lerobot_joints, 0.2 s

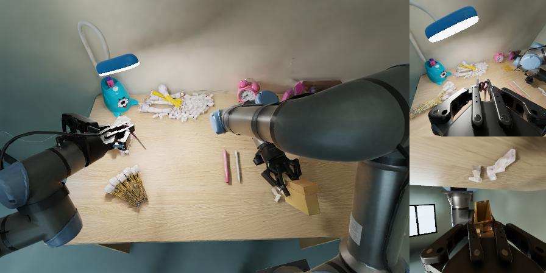R joints -80 -124 -104 -124 90 -1, 270 -393 102, -98 -17 -14, 17 -99 0, 39. L joints -78 -91 -141 12 46 22, 515 87 247, 68 -57 -46, -60 -79 11, 22. Camera 104 -62 775, 53 -12 -84, -20 -98 1
{"right_j1.pos": -80.2, "right_j2.pos": -124.3, "right_j3.pos": -104.0, "right_j4.pos": -123.9, "right_j5.pos": 90.3, "right_j6.pos": -0.9, "right_grip.pos": 45, "left_j1.pos": -78.5, "left_j2.pos": -91.2, "left_j3.pos": -140.8, "left_j4.pos": 12.2, "left_j5.pos": 45.9, "left_j6.pos": 22.5, "left_grip.pos": 25}

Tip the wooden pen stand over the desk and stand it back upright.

{"right_j1.pos": -80.2, "right_j2.pos": -125.2, "right_j3.pos": -102.9, "right_j4.pos": -126.9, "right_j5.pos": 90.4, "right_j6.pos": -0.9, "right_grip.pos": 0, "left_j1.pos": -78.5, "left_j2.pos": -91.2, "left_j3.pos": -140.8, "left_j4.pos": 12.2, "left_j5.pos": 45.9, "left_j6.pos": 22.5, "left_grip.pos": 0}
